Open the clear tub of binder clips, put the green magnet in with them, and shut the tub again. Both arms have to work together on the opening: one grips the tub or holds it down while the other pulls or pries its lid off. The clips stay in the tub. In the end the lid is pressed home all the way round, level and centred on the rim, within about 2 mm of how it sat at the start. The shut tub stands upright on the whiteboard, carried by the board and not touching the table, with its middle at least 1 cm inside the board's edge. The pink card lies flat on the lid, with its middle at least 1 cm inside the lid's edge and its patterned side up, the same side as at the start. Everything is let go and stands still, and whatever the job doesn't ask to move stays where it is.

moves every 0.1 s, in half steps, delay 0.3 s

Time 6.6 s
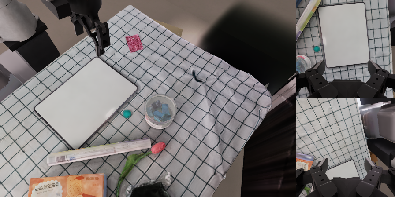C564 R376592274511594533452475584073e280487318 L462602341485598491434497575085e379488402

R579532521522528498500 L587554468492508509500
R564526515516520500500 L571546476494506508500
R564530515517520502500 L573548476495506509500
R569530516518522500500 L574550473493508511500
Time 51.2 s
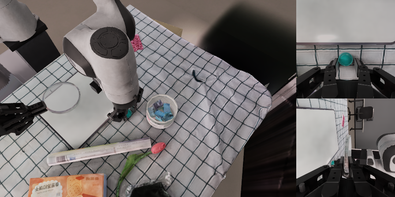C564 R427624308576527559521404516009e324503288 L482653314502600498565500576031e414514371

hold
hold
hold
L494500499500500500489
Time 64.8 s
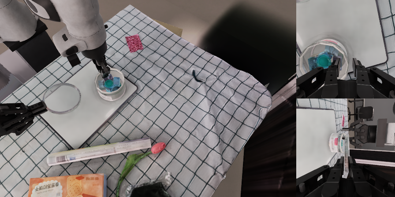C564 R427624308576526559521404516008e324504288 L459641348500600500448500586026e393494388

L501496502
L504472507
L507448515
L512442531501486502505
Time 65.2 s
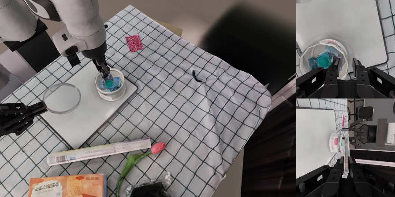C564 R427624308576527559521404516008e324504288 L460641348500600500448500586026e392494388

L519442549503472503505
R521500516 L524460561504460502508
R542502533 L524478568504452502505
R566502549 L519494562507454502509
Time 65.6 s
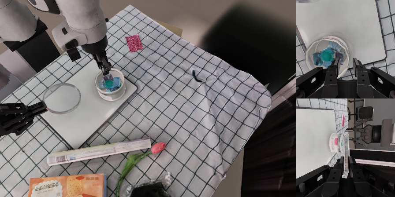C564 R427624308576527559521404516008e325504288 L462634349500600498444502583031e390492392

R584508558 L516500554508458504506
R593512563497500503491 L514502545508462504500
R576514549 L509502534505472503500
R578514545 L512502534505472503505
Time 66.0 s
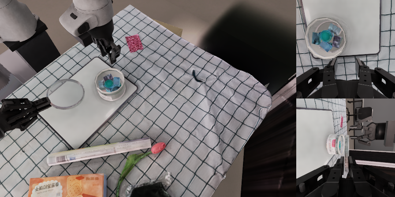C564 R432623314576525560520403515008e327505289 L466631358501600497427503568041e388491396

R579516544 L515502537505470503505
R589516549 L516502541505464503500
R572514537 L512502531505472503500
R568518540 L518502537505466503505
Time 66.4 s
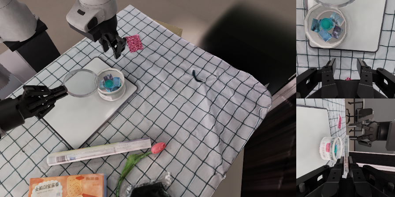C564 R441623322575526560520403517008e332508291 L468631362501600497418502557046e389491397

R567522535 L521502545505460503505
R567524535 L529502554505452503509
R566526537 L532502559505448503506
R551524525 L537502561505444503510
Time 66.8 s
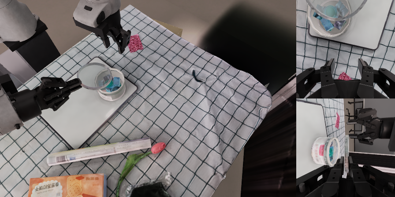C564 R449624328575526560520404517008e337512292 L471631367501600498410502543051e389491398

R538518515 L537502558504444505505
R525514505 L538504556505444506509
R520508499 L538506556505444506505
R516506500 L540510555505442506511
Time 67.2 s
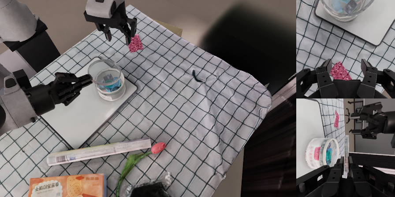C564 R455626332575526561521403516008e340515293 L475631376502600498402503519062e390491399

R516504500 L540512555505442506506
R513504503 L536526551505450506508
R509504505 L534538545505462506500
R505504503 L530544537505470506500
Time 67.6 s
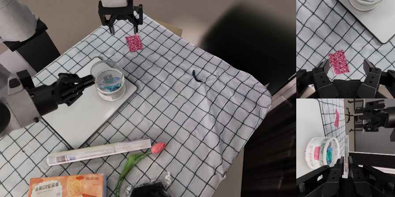C564 R457627332576527560521404516008e341516293 L479630384502600498400502492073e392491400

R503504500 L528544528505478506500
R500502497 L528542521505484503500
R499502496 L525538515506490501500
R499500496 L523536512506494501500
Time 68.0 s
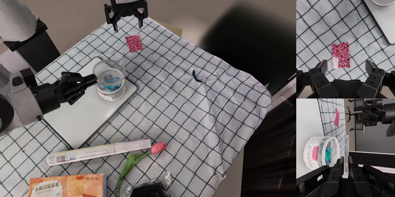C564 R458627333576527559522404516008e342517293 L481634390500600498403500476076e396493399

L520532509506496501500
L520530509
L522530508
L522528508
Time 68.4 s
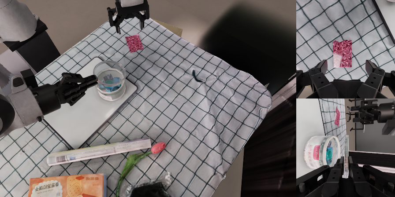C564 R458628332576528559522404517008e342517293 L482638392500600499404500472076e399495397

L521524506
L518520503
L517516502
L516512500
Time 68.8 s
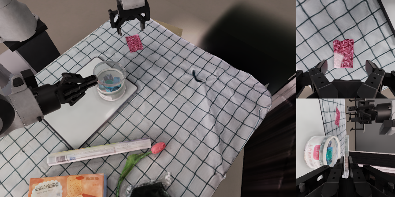C564 R458628333576528559522404517008e342517293 L483640393500600499404500471076e401496396

L516512500
L517510502
L514510501
L510510502
L506506501
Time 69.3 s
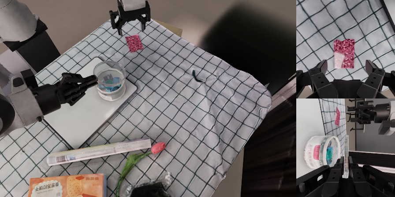C564 R458628332576528559522404517008e342517293 L484641393500600500404500472076e402496395

hold
hold
L497496500
L497496500
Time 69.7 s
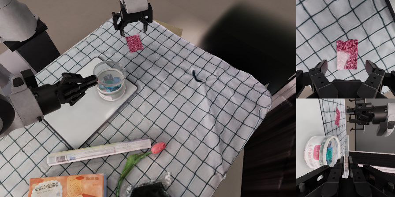C564 R458628332576527559522404517008e342517293 L485642393500600501404500472076e404498394

L497496500
L497496500
L497496500
L497496500
L497496500
L497496500
L497496500
L497496500
L496498501
L496498501
L494500499
L496500501
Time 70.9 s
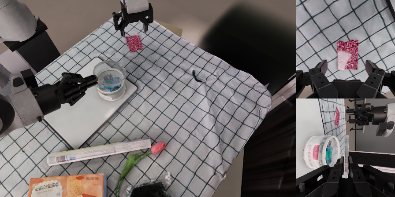C564 R458627332576527559522404517008e342517293 L486642393500600501404500472076e404498394

L496500501
hold
hold
hold
hold
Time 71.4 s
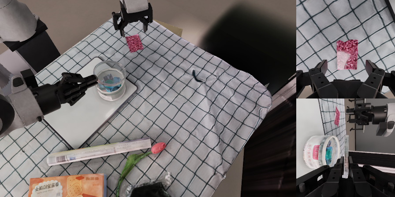C564 R458627332576527559522404517008e342517293 L485642393500600501404500472076e404497394

R498510501 L500516500499500498500
R503518503 L498532501
R503524503 L498552501499498496500
R505528503 L501568502
R508532504 L504568502501500494500
R508534504 L507562502
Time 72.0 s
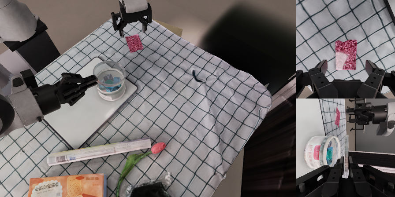C564 R458628332576528559522404517008e342517293 L484643393500600499404500471076e405498394

R510528502 L510550502
R513522500 L511538501
R510518497 L513530500
R506516492 L514526499
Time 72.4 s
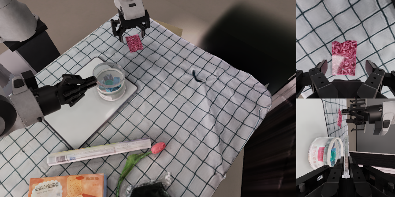C564 R457631333575528559523404517008e343518293 L483651393502600499405501470076e409501393

R502516490 L516524497
R498518488 L517524499
R495518491 L517522499502502499493
R495518491 L517520499502502499493
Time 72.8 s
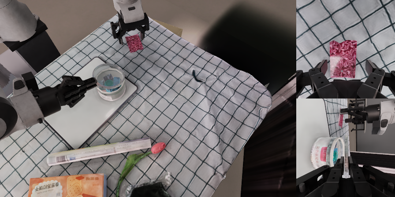C564 R456632332575528559523404517008e343519293 L483653393502600499405501470076e411502392

R492522491 L517518499502502499489
R491524489 L516516497502502499494
R490524488 L516516497502502499490
R489524486 L514516499502500499495
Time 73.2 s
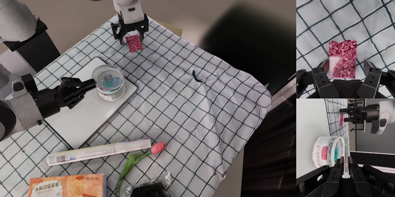C564 R456632332576527559522404516008e343519293 L483654393502600499405501470067e411502392

R489522486495500504514 L512512498502500499484
R490522488494500508509 L506510501500500500488
R487524487492500509521 L503506500500500500490
R486524489490500510519 L494504502e500502497
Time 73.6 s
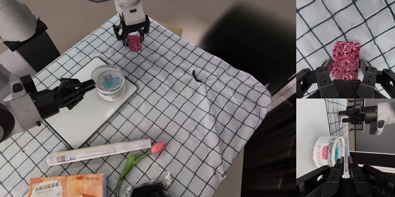C564 R455632331576527559521404516008e343519293 L484654393502600499405502470055e412503391

R488524492494498508510 L491482502
R489524493495498507500 L490458498
R488522492495498504500 L489428496
R488520492 L484402490
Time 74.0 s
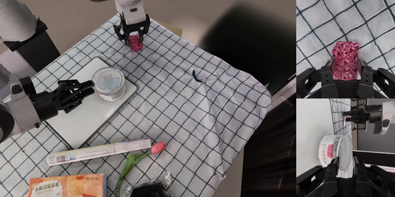C564 R454634329576530558524405518030e343519292 L485654393503600499405502470045e411502392

R488518492 L479386486
R479512484 L465388467
R469504478 L452398451
R463498473 L445416442
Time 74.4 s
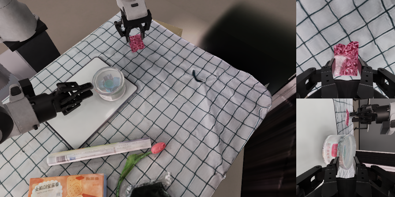C564 R453636328575532557526405519030e343518292 L487645392504600499404504471045e406499393

R451484462 L437442430502498506500
R441472456 L435464424502498506500
R432464452 L433480421502498506500
R437464458 L436488418502498506500
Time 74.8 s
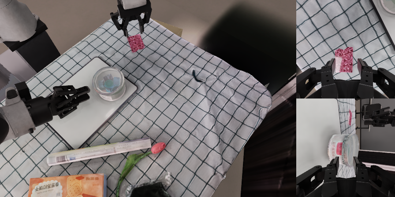C564 R449637325575533557527406519030e341517291 L485632383504600498404504471045e397494396

R445468467 L437490417502498506500
R453472477 L439488418502498506500
R466482489 L440488420504498505500
R477490498503496503500 L441486419504498505500
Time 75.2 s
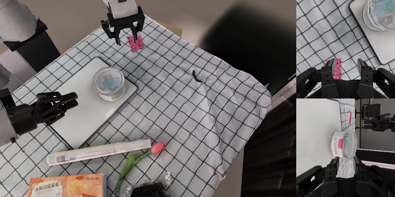C564 R441633318576533556526406521030e336512290 L479631370503600498404503471045e393492395

R487494503504496502500 L443486420504498505500
R493498504504496502500 L446484425504498505500
R494498502504496502500 L454484434504498505500
R496500501503496503500 L461484446505496503500
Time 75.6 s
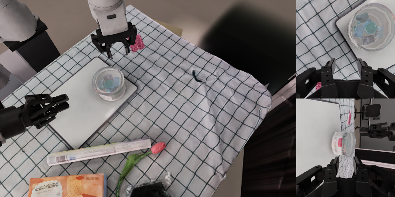C564 R438631316576533556525406521030e333509290 L472631356502600498404501471045e391492393

L469486458505496503500
L473488467505496503500
L479490484505498503500
R503498503 L483490488505498503500
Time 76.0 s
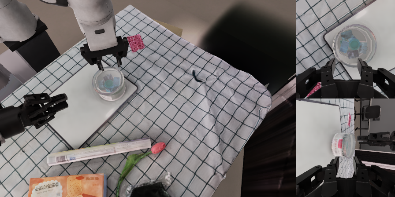C564 R437631316575533558526406521030e333509290 L467630345502600497404501471045e390492391

R503498503 L482492491505498503500
L483492488507498502500
L481494487507498502500
L481494487507498502500
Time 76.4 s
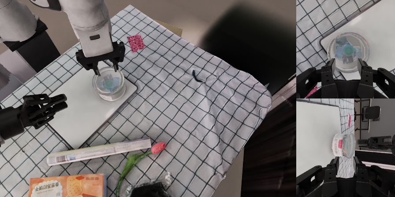C564 R437630316574533558526406520030e332509290 L466630341501600497404500471045e389492390

L483496488508498504500
L485496491508498504500
L489496499507498502500
L491498502507498502500
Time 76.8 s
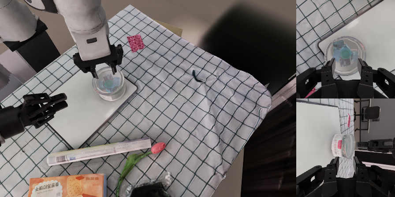C564 R437630316574533558526406520030e332509290 L464629338501600497404500471045e389492389

L492498506507498502500
L492498506507498502500
L492498506507498502500
L492498506507498502500
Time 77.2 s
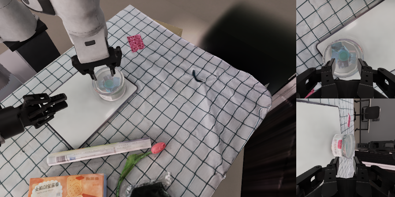C564 R437630316574533558526406520030e332509290 L464629337501600497404500471045e389492389

L494498505506498501500
L495498504
L498498504
L499498506
L501496504
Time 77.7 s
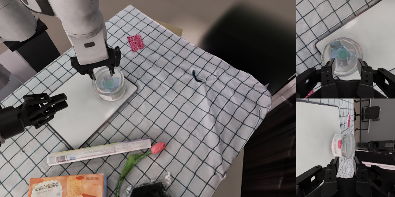C564 R437630316574533558526406520030e332509290 L463629337500600499404500470045e389492389

L500496503
hold
hold
hold
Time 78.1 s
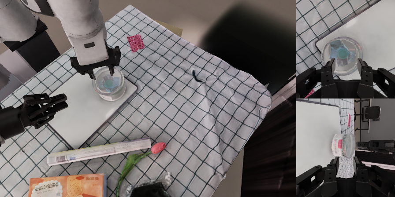C564 R437630316574533558526406521030e332509290 L463629338500600500405500470045e388492389

hold
hold
hold
hold
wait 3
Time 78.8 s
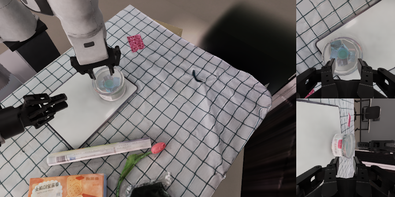C564 R437630316574533558526406521030e332509290 L463629337500600500405500470045e388492389

L505516503500500500507
L511530504500500500507
L514540504500500500505
L517546502
L517548499
L517546496
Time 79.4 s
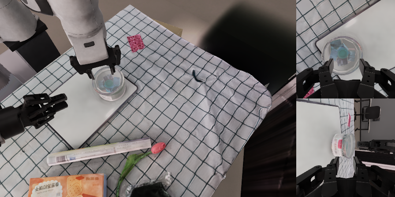C564 R437630316574533558526406521030e332509290 L463630338500600501405500470052e389492388

L521536494
L522528495
L525520493
L528516493
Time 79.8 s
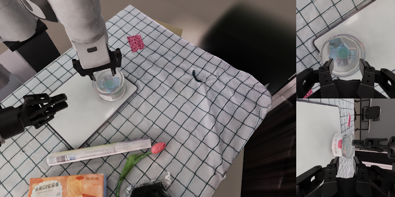C564 R437630316574533558526406521030e332509290 L463634339499600502405500470052e391494386

L528516493
L528516493
L526518494
L525518493
